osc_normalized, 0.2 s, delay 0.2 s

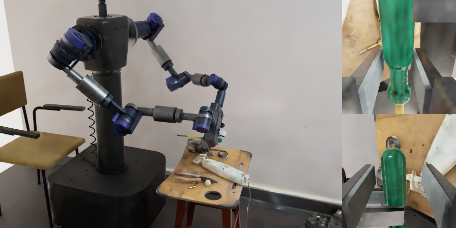R 595 -48 199, 3 69 -72, 0 -72 -69, 41. L 553 -26 189, -3 -69 -72, -4 -72 69, 23. Camera 947 -1673 937, -33 88 -34, 94 35 0

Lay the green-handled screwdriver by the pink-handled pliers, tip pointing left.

[0.002, 0.008, -0.009, 0.001, -0.002, 0.006, 0.10, 0.000, 0.000, 0.000, 0.000, 0.000, 0.000, 0.77]
